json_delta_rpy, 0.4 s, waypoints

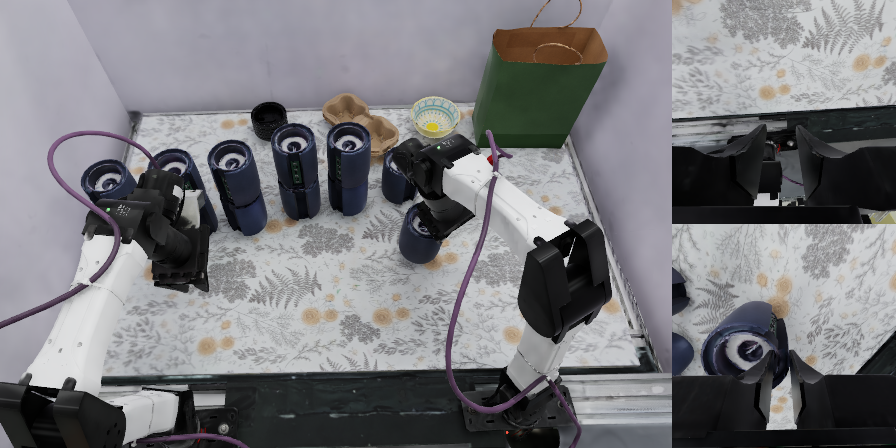R 303 -197 141, 18 -37 -91, -91 -41 -1, 16. L 208 253 187, 26 -10 -96, -6 -99 9, 34. Camera -178 11 952, 54 -1 -84, -6 -100 -3

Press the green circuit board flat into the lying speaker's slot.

{"right": {"position": {"x": -0.3, "y": 1.3, "z": -17.5}, "rotation": {"roll": -3.9, "pitch": 3.1, "yaw": -1.8}, "grip": 0.00}, "left": {"position": {"x": 0.2, "y": 0.0, "z": 0.1}}}
